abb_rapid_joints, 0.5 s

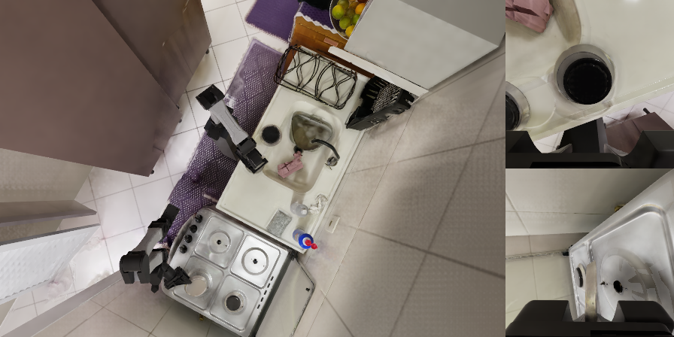R joints -61 111 13 68 -32 73, 259 -513 76, 83 -38 -42, -38 16 -91, 13. L joints -24 86 61 -62 0 -2, 196 218 158, 5 -2 -100, -38 -92 0, 44. Camera 345 42 1466, -5 9 -99, 89 46 0
T_ROB_R: MoveAbsJ [-60.7,111.5,13.4,68.3,-32.3,72.5], vmax, fine, tool0;
T_ROB_R: g_MoveTo 13.4;
T_ROB_L: MoveAbsJ [-24.3,85.7,60.7,-62.0,0.2,-1.8], vmax, fine, tool0;
T_ROB_L: g_MoveTo 43.9;

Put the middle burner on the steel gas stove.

T_ROB_R: MoveAbsJ [-60.7,115.7,12.9,71.8,-32.5,71.8], vmax, fine, tool0;
T_ROB_R: g_MoveTo 0.0;
T_ROB_L: MoveAbsJ [-24.4,85.5,60.5,-61.7,0.0,-2.0], vmax, fine, tool0;
